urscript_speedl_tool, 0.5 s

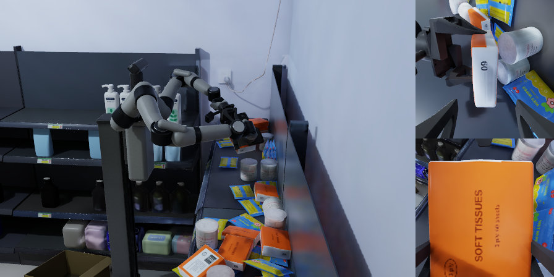R 160 628 1655, -13 64 75, 95 -14 28, 84. L 123 582 1764, 37 45 -81, -2 88 48, 59. Camera 788, 0 34 94, 100 0 0

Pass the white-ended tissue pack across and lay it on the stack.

speedl(in_tool([0.021, 0.002, 0.009, 0.01, -0.01, -0.03]), a=5) # right
rq_move(133) # right
speedl(in_tool([0.005, 0.003, 0.032, 0.01, 0.03, 0.02]), a=5) # left
rq_move(87) # left
